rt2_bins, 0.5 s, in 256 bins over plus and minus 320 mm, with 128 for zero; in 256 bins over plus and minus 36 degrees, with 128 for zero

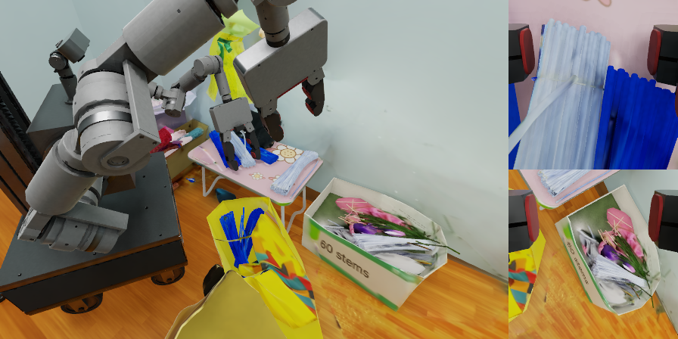R 555 -288 783, 41 37 -84, 90 1 44, 106. L 533 91 372, 13 -36 -92, -97 -25 -4, 106. Camera 226 -847 1138, 27 72 -64, 94 -35 0

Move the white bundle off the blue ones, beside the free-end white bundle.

0 128 128 128 128 128 128 0 129 128 128 127 129 124 89
